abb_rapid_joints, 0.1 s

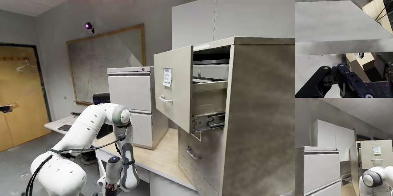R joints 2 49 -3 -132 -140 191 -10, 259 69 -184, -16 9 -98, -51 -86 1, 52. Camera -199 -550 689, 82 53 -22, 54 -84 -4
MoveAbsJ [1.6,49.2,-2.9,-132.0,-140.0,190.6,-9.8], vmax, fine, tool0;
g_MoveTo 51.7;

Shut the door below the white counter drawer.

MoveAbsJ [1.1,48.7,-2.6,-131.7,-141.0,188.1,-10.7], vmax, fine, tool0;
g_MoveTo 52.1;
